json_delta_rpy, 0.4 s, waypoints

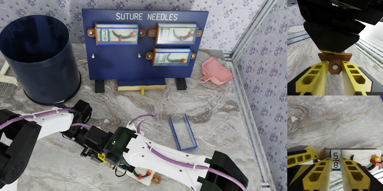R 212 -25 76, 21 -11 -97, -47 -88 0, 19. L 225 22 54, -45 -82 -35, -88 48 1, 28. Camera -1 2 841, 51 -11 -85, -4 -99 11

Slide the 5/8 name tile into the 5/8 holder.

{"right": {"position": {"x": -15.0, "y": 5.7, "z": 1.1}, "rotation": {"roll": 1.1, "pitch": 1.4, "yaw": -0.9}, "grip": 0.05}, "left": {"position": {"x": -0.4, "y": 0.2, "z": 0.1}, "grip": 0.15}}
